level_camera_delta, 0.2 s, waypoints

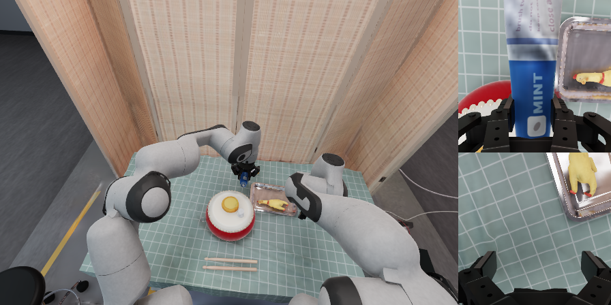R 351 843 461, 0 100 0, 47 0 88, 85. L 104 860 633, 0 100 0, 100 0 -10, 32. Camera 1059, 3 73 68, 100 -4 0

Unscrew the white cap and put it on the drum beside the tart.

R495500502500499500500 L521505508500519500468
